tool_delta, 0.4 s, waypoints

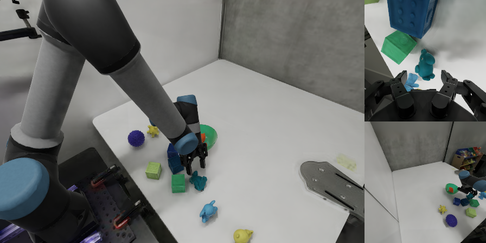R 28 653 410, 11 81 -57, 71 34 62, 71. Camera 728, -3 68 73, 100 5 0

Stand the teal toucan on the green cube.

R501498544500500500496
